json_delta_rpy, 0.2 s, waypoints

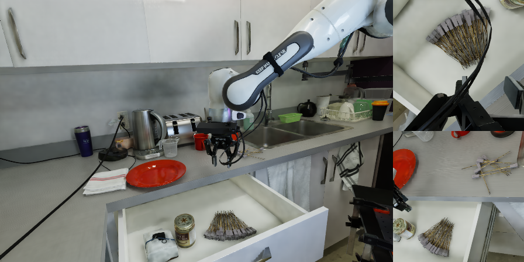R 643 92 79, 0 3 -100, 99 13 1, 50. Camera 368 707 383, 51 -83 -24, -86 -51 -7

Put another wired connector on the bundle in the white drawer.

{"arm": {"position": {"x": -17.3, "y": -94.1, "z": 21.7}, "rotation": {"roll": -0.8, "pitch": 1.2, "yaw": -12.0}, "grip": 0.80}}
